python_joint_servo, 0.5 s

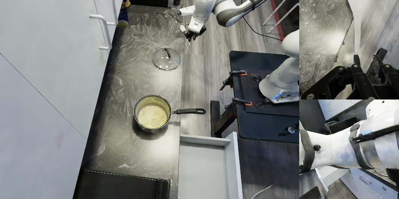R joints -104 57 79 -128 -79 115 -92, 466 -274 20, 3 -16 -99, -93 -37 4, 27. Camera 667 629 939, 3 -45 -89, -100 -7 1
arm.servo_j([-1.808, 1.000, 1.382, -2.236, -1.386, 2.008, -1.611])
arm.gripper.move(0.027)

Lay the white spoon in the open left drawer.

arm.servo_j([-1.811, 1.006, 1.368, -2.245, -1.420, 2.055, -1.596])
